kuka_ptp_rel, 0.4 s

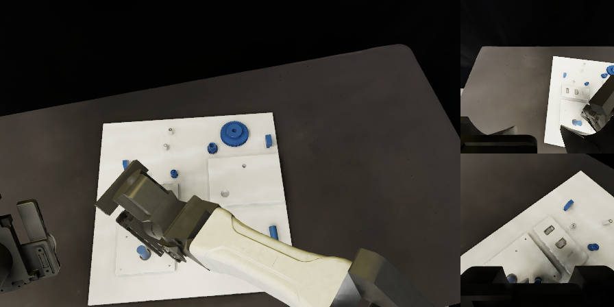R joints 42 120 89 -24 1 1, 370 79 38, 43 37 -82, 66 -75 0, 33. L joints 0 73 71 -42 0 1, 336 252 210, 71 1 -70, -1 -100 -2, 74. Camera 146 -1 754, 44 -11 -89, -25 -97 -1

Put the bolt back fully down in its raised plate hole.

R: PTP_REL {A1 -0.02, A2 -0.69, A3 0.61, A4 -0.96, A5 -0.05, A6 -0.03}
R: GRIP(0.0)
